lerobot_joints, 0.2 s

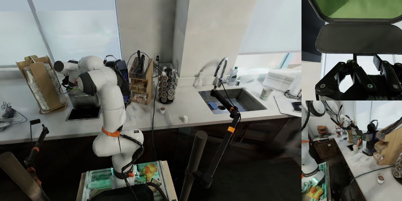R joints 9 21 24 -94 -73 147 80, 734 352 332, 83 -1 -55, 1 100 1, 44. Camera -516 -86 915, 79 -12 -59, -15 -99 0
{"j1.pos": 8.7, "j2.pos": 21.1, "j3.pos": 23.8, "j4.pos": -93.6, "j5.pos": -72.9, "j6.pos": 147.5, "j7.pos": 80.4, "grip.pos": 50}

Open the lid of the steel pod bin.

{"j1.pos": 7.8, "j2.pos": 25.4, "j3.pos": 25.8, "j4.pos": -87.1, "j5.pos": -65.1, "j6.pos": 144.2, "j7.pos": 70.8, "grip.pos": 38}
